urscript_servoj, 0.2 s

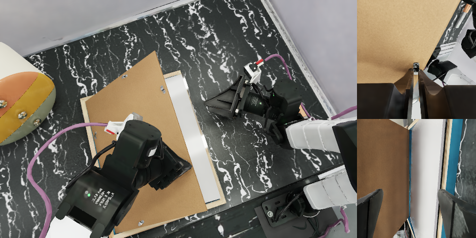R joints -2 97 22 58 -48 67, 338 -172 95, 67 71 -20, 2 -28 -96, 76. L joints -49 89 81 -48 13 -72, 198 -28 201, 19 -55 -81, 28 -76 58, 7. Camera 142 2 757, 27 -10 -96, -35 -94 0
servoj([-0.0339, 1.7008, 0.3872, 1.0155, -0.8299, 1.1685]) # right
rq_move(29) # right
servoj([-0.8510, 1.5606, 1.4075, -0.8458, 0.2269, -1.2605]) # left
rq_move(235) # left

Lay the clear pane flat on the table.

servoj([-0.0037, 1.7234, 0.3645, 1.0210, -0.8193, 1.1857]) # right
rq_move(27) # right
servoj([-0.8411, 1.5244, 1.4156, -0.8255, 0.2454, -1.2389]) # left
rq_move(255) # left
